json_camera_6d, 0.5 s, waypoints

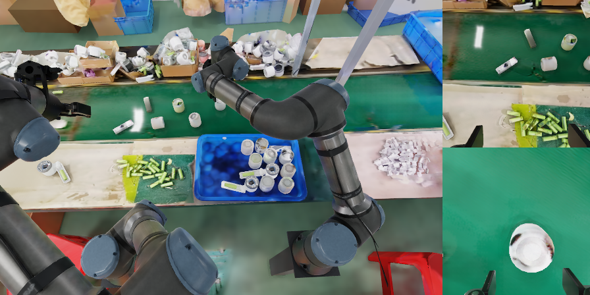R -3 -255 1189, 1 51 86, 82 -49 28, 71. L -444 -97 708, -1 4 100, 100 -6 2, 87. Camera 975, -2 -51 -86
{"right": {"position": [-0.003, -0.255, 1.189], "rotation": [-0.568, -0.703, 0.428, 0.823, -0.494, 0.281], "gripper": 0.071}, "left": {"position": [-0.444, -0.097, 0.708], "rotation": [-0.063, -0.997, 0.036, 0.998, -0.063, 0.017], "gripper": 0.087}}

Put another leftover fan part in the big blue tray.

{"right": {"position": [-0.006, -0.266, 1.203], "rotation": [-0.539, -0.717, 0.442, 0.842, -0.472, 0.262], "gripper": 0.071}, "left": {"position": [-0.444, -0.097, 0.708], "rotation": [-0.063, -0.997, 0.036, 0.998, -0.063, 0.017], "gripper": 0.088}}
